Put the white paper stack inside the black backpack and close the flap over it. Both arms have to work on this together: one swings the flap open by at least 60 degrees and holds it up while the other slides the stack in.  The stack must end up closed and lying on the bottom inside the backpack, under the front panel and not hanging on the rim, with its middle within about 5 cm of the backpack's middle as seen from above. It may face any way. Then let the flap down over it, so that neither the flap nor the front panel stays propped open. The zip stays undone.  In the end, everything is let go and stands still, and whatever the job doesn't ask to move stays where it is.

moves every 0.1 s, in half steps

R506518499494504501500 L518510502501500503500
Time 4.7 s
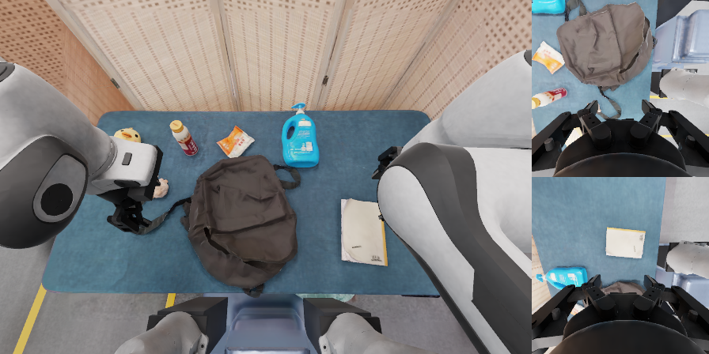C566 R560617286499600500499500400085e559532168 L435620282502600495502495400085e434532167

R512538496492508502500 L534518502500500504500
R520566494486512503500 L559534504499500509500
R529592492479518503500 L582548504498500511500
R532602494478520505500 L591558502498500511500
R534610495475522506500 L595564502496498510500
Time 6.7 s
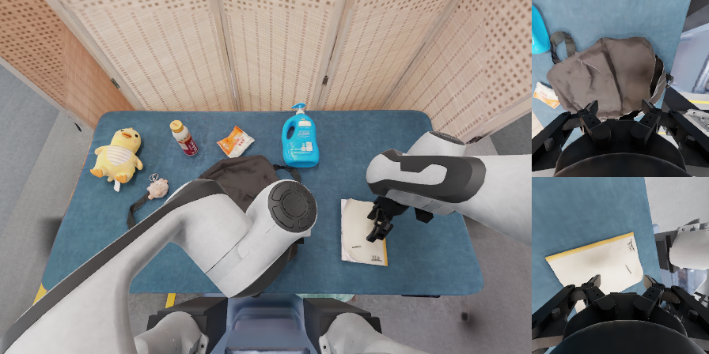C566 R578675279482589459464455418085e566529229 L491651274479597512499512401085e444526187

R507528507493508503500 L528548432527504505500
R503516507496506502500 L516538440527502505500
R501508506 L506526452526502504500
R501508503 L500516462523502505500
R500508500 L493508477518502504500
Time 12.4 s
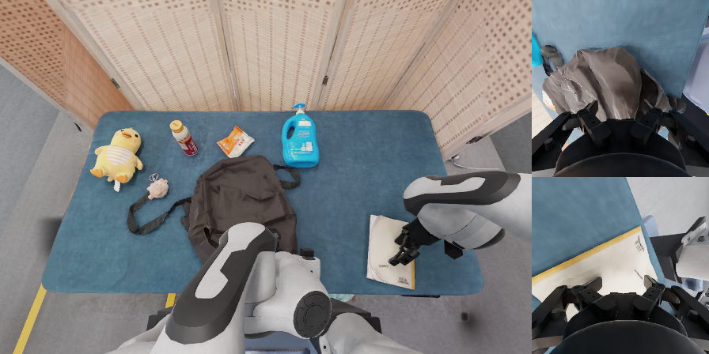C566 R600688261469587462446451431085e577533237 L498675264478591536494536407085e459529193

R569506446502520497500 L503520514
R571506446503518495500 L502518513
R574508445503518495500 L499514509
R575508443500518496500 L496512507
R574508445500518496500 L495508504
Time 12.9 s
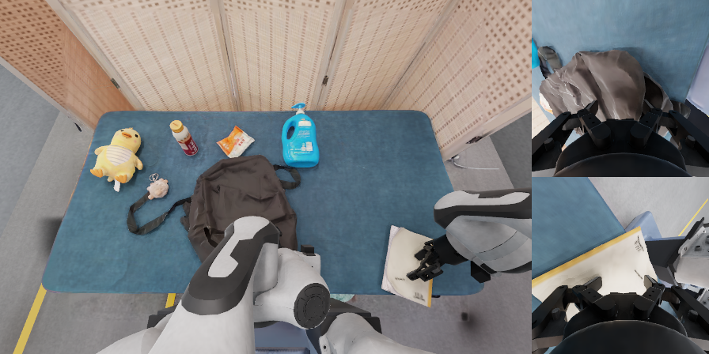C566 R612688251464588468437452439085e581533233 L499677265478591535495535406085e461529197

R569510449499516494500 L493506503
R560510460499512494500 L493506503
R555512468499508494500 L492504502
R550512477496506495500 L492504502
R548512480496504495500 L492504502
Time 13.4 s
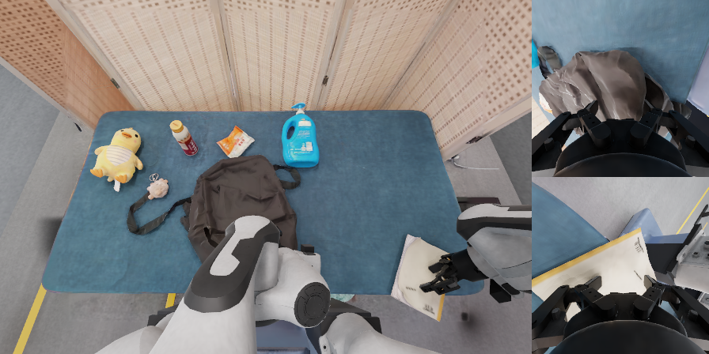C566 R619687244462588472432453444085e584533231 L499677265478591535495535406085e462529198

R544514482496502495500 L493504500e494498517
R541514483495502497500 L493502500e492496516
R537516485495500497500 L494502499
R537516485495500497500 L494502499
R537518485495500497500 L494500499
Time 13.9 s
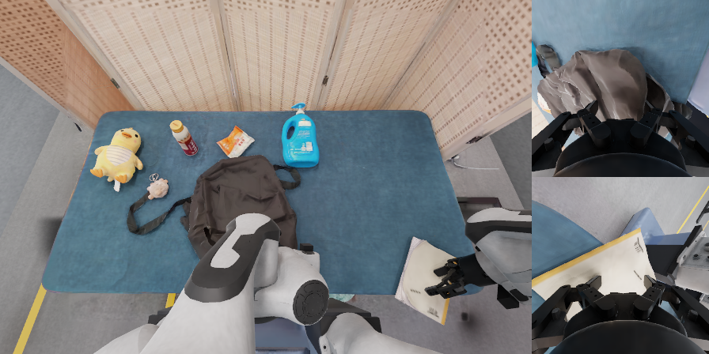C566 R623687242461589474430454446085e585533230 L499678266478591534496534406085e461529200

R538518484494500499500 L496500500
R536518484494500499500
R531518488494500499500
R527518491492498497500
R523518493494498499500
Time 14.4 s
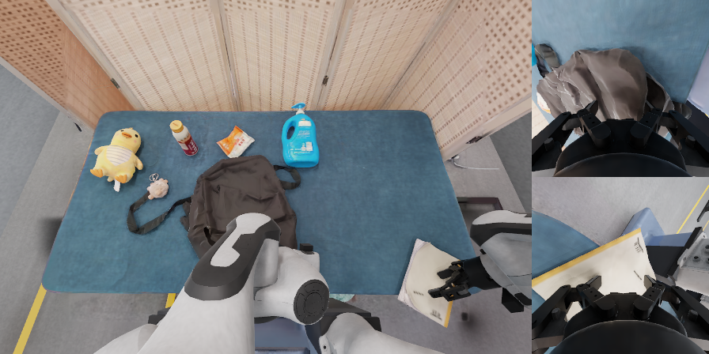C566 R624687240461589475429454447085e586534230 L498678266478591534496534406085e461529200

R522518495494498499500
R522516495494498499500
R520516494494498499500
R517512496494498499500
R509508496
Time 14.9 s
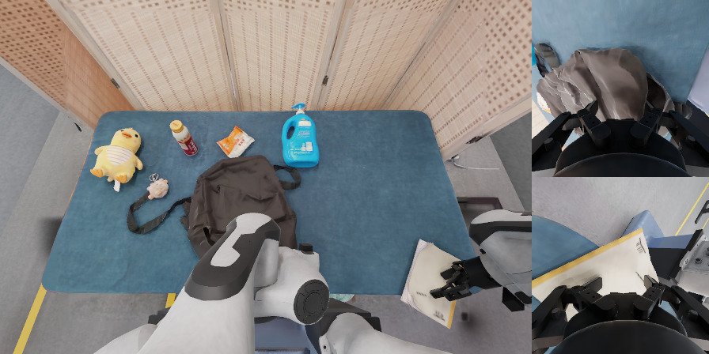C566 R627689240462588473429453448085e588535233 L498678266477591534495534406085e461529200

R506502499
hold
R496494502
R495494504
R495494504
R495494504
R495494504
R495494504
R495494504
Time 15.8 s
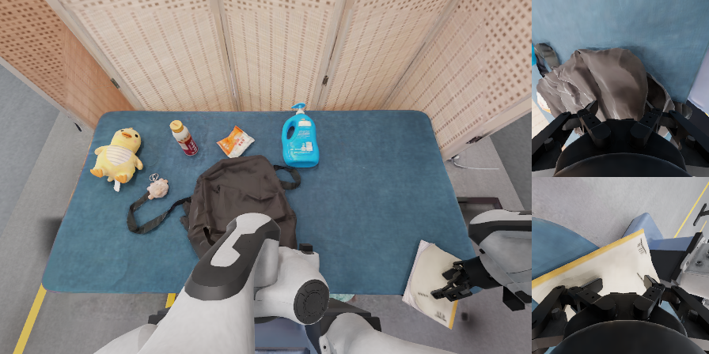C566 R628689239462588471430452447085e589536234 L498678266477591534495534406085e461529200

R493494503
R494496501
R493498500
R491498499
R492500497
